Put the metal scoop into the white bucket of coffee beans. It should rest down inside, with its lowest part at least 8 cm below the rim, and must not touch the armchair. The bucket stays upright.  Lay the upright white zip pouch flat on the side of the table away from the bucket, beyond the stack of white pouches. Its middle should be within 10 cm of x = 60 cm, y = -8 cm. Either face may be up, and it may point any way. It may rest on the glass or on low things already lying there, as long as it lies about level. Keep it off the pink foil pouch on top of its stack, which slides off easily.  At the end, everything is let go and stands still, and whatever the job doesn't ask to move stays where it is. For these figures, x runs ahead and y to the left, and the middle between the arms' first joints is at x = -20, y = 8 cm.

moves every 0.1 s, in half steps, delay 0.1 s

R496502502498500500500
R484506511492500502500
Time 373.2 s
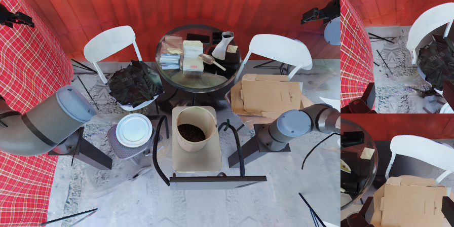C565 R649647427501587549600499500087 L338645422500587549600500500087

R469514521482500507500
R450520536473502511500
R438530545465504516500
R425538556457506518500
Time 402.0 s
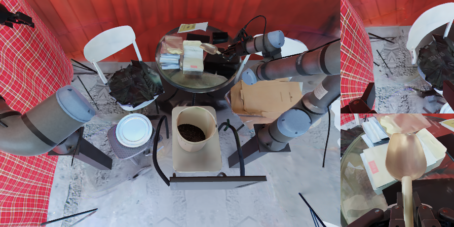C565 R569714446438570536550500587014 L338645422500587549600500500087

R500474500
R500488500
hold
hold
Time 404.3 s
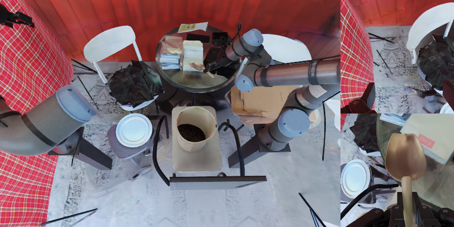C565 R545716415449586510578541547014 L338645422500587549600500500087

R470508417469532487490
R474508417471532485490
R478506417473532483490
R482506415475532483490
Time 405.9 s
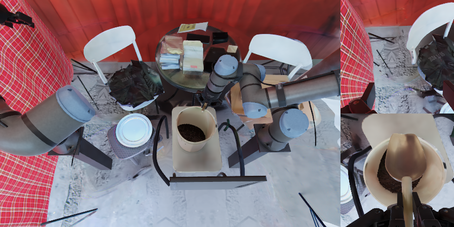C565 R541719360490599495589506454014 L338645422500587549600500500087

R516496461501524488490
R516496465504522490490
R515496469504518490490
R515496473504516494490
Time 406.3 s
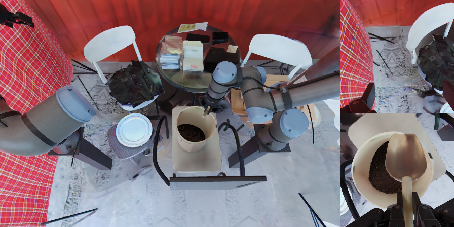C565 R543718354496600498582502443014 L338645422500587549600500500087

R513498481502514494490
R509498484502510496490
R508500490502508496490
R504498492
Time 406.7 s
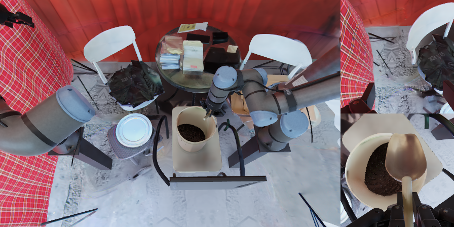C565 R545718351500600500578500437014 L338645422500587549600500500087

hold
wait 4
R496508500
R480532501
R462566502
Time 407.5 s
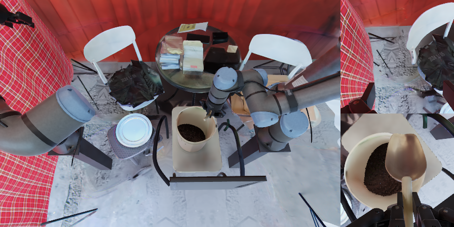C565 R545719350500600500577500436014 L338645422500587549600500500087

R450600504
R448622508
R454634510
R467636514
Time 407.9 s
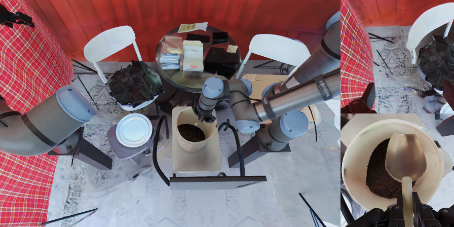C565 R536736350500600500577500436014 L338645422500587549600500500087

R479624513
R491600512
R496564508
R500530504
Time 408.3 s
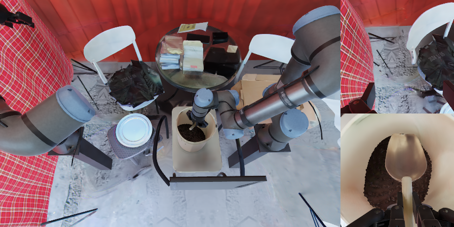C565 R532758352500600500577500436014 L338645422500587549600500500087

R500508502
hold
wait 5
R498518500
R490560500
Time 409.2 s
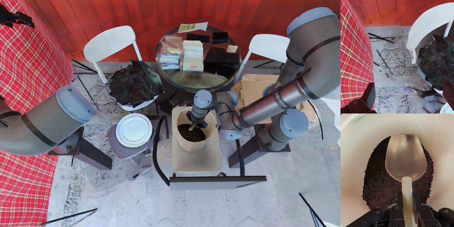C565 R532760353500600500577500436014 L338645422500587549600500500087

R484614499
R490656498
R502666500
R514648501
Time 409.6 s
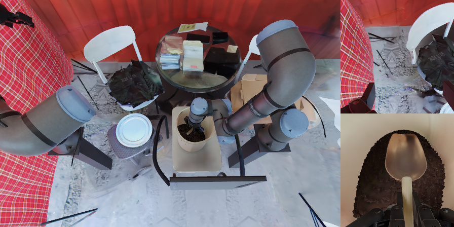C565 R530780353500600500577500436014 L338645422500587549600500500087

R516602501
R508548500
R500512498
R496498498
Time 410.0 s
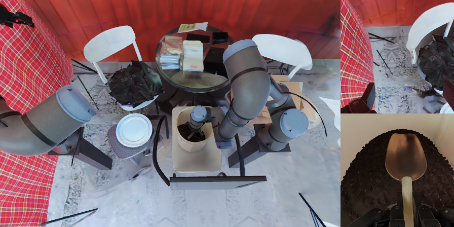C565 R533797353500600500577500436014 L338645422500587549600500500087

R496498498
hold
hold
R498498500500500500528
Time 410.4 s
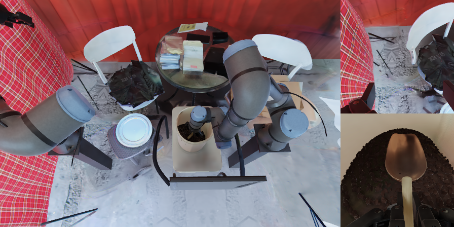C565 R532797353500600500577500436014 L338645422500587549600500500087

R498498500500500500528
R498498500500500500528
R500500500500500500519
R500488500500500500507
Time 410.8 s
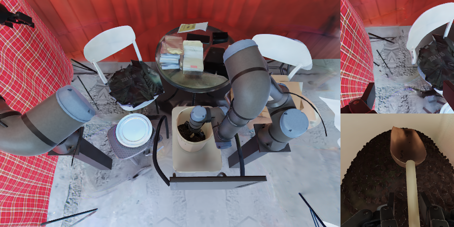C565 R532796353500600500577500436042 L338645422500587549600500500087

R500476500
R500466500
R502472500
R502484500
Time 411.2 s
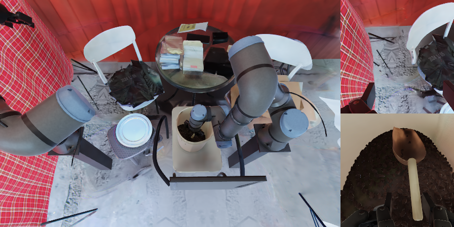C565 R532792353500600500577500436042 L338645422500587549600500500087

R502496500
hold
hold
R498492500
R492464498
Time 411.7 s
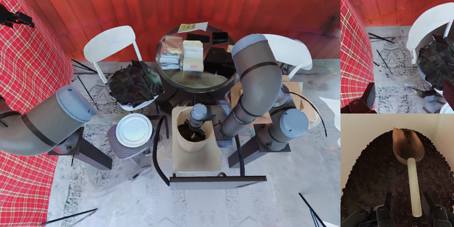C565 R532791353500600500577500436042 L338645422500587549600500500087

R482424499
R478386497
R482362499
R494348500
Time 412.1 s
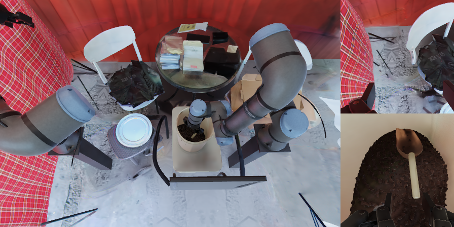C565 R529777352500600500577500436042 L338645422500587549600500500087

R506348502
R516362503
R520390503
R518430501
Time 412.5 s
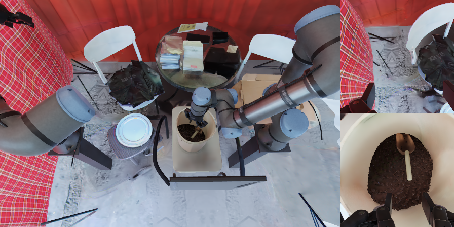C565 R531748353500600500577500436042 L338645422500587549600500500087

R510468502
R502492500
hold
hold
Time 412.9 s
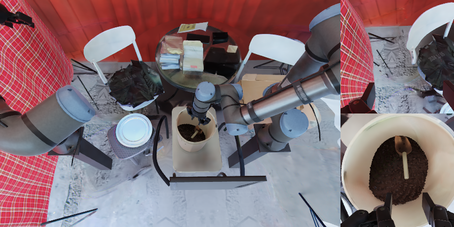C565 R532744353500600500577500436042 L338645422500587549600500500087

hold
hold
hold
hold
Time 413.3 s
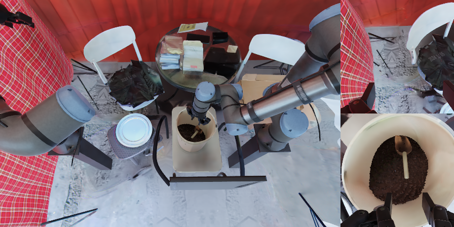C565 R532744353500600500577500436042 L338645422500587549600500500087

hold
hold
hold
hold
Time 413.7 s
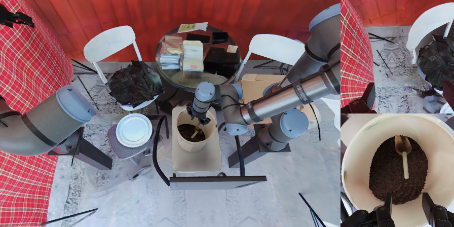C565 R532744353500600500577500436042 L338645422500587549600500500087

hold
hold
hold
hold
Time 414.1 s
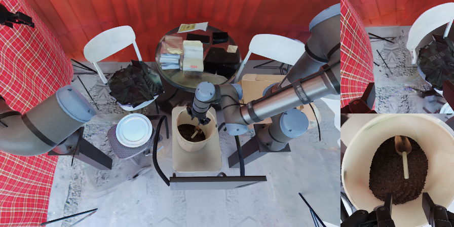C565 R532744353500600500577500436042 L338645422500587549600500500087

done
